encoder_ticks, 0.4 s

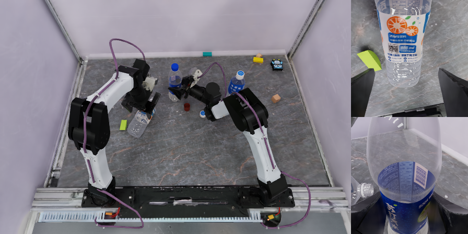R joints 27 140 74 77 -33 5, 484 50 109, 49 86 17, 87 -50 1, 47. L joints -18 110 88 -60 0 5, 343 193 95, 12 -5 -99, -39 -92 0, 85. Camera -167 14 948, 49 3 -87, 0 -100 -3
2354,3640,2886,2928,1676,2106,47,1842,3301,3047,1368,2053,2108,85

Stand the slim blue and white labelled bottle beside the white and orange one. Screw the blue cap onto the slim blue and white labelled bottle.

2353,3642,2886,2920,1674,2104,85,1842,3301,3047,1368,2053,2108,85
